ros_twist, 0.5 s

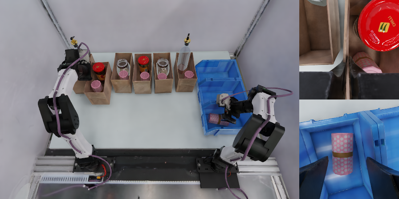R 242 -350 116, 26 59 -76, 97 -20 17, 72. L 445 366 152, 62 -2 -79, -1 -100 1, 3. Camera -170 7 951, 51 2 -86, 1 -100 -2

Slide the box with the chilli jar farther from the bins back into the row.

right_twist: {linear: {x: 0.000, y: 0.000, z: 0.000}, angular: {x: 0.00, y: 0.00, z: 0.00}}
right_gripper: {position: 0.071}
left_twist: {linear: {x: 0.151, y: -0.002, z: -0.028}, angular: {x: -0.01, y: 0.05, z: -0.01}}
left_gripper: {position: 0.000}
